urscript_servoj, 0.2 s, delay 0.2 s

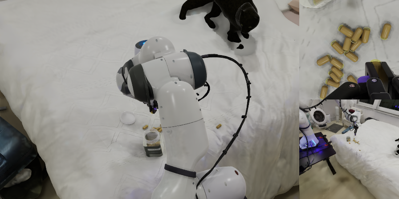R joints -4 42 -10 -100 1 142 44, 645 -172 125, 0 -10 -99, 84 54 -6, 9. Camera -607 420 1454, 67 -31 -68, -42 -91 0
servoj([-0.0774, 0.7285, -0.1756, -1.7519, 0.0138, 2.4859, 0.7686])
rq_move(229)

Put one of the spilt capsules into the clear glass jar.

servoj([0.0136, 0.5152, -0.2102, -2.0903, -0.0968, 2.6189, 0.7423])
rq_move(254)
